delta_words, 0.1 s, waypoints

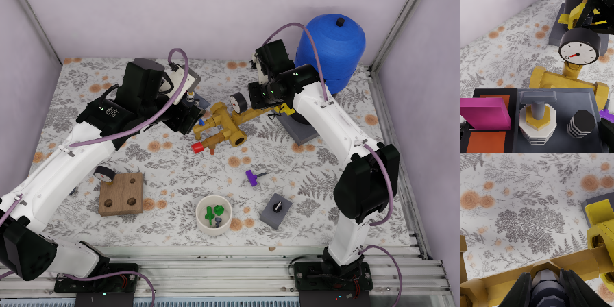R 112 734 595, -16 83 54, 96 0 27, 20. L -72 652 504, 51 60 62, 75 5 -66, 80. Camera 956, 3 87 49, 100 -4 0

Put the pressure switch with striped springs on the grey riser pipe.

R down 5 near 2 tipnear 1 cw 4 close 20 L right 14 up 16 away 10 tipaway 4 ccw 2 tipright 3 close 40
